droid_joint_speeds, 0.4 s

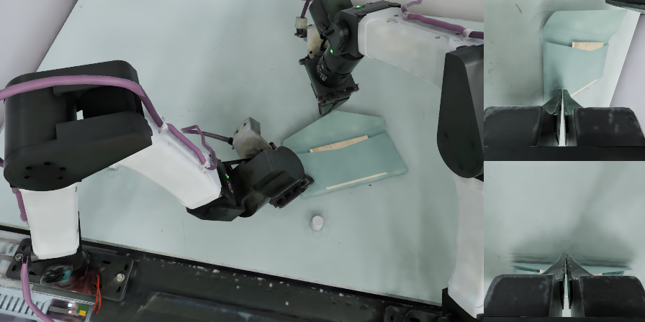R joints 31 125 97 -45 0 1, 392 -75 42, 26 15 -95, 50 -87 0, 0. L joints -63 109 40 28 -28 -92, 238 -59 19, 72 -38 -57, 32 -55 77, 0. Camera -126 -5 689, 49 9 -87, 18 -98 0

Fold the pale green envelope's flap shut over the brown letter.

[0.00, -0.25, -0.27, 0.02, 0.00, 0.00, 1.00, 0.00, 0.00, 0.00, 0.00, 0.00, 0.00, 1.00]
